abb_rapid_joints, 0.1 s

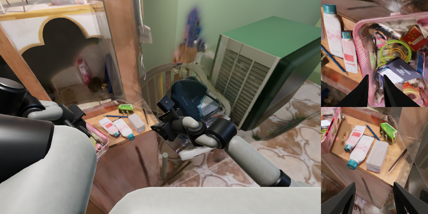R joints 5 32 -38 -137 7 47 -14, 435 77 111, 47 73 -50, 84 -55 0, 50. L joints 1 125 -13 -132 -12 -21 -26, 389 337 125, 20 -16 -97, -72 65 -26, 19. Torso joints 637. Base. Camera 66 61 581, 69 1 -72, 0 -100 -1
T_ROB_R: MoveAbsJ [5.0,32.1,-38.2,-137.3,6.8,46.5,-14.2], vmax, fine, tool0;
T_ROB_R: g_MoveTo 50.0;
T_ROB_L: MoveAbsJ [1.0,124.9,-13.0,-132.0,-12.0,-20.8,-26.0], vmax, fine, tool0;
T_ROB_L: g_MoveTo 18.8;
Set_torso [637.5];
Set_base [0.0,0.0,0.0];

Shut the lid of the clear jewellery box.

T_ROB_R: MoveAbsJ [4.0,32.8,-38.6,-137.1,7.8,46.1,-13.4], vmax, fine, tool0;
T_ROB_R: g_MoveTo 50.6;
T_ROB_L: MoveAbsJ [0.1,125.8,-13.9,-132.2,-11.8,-21.4,-25.6], vmax, fine, tool0;
T_ROB_L: g_MoveTo 18.2;
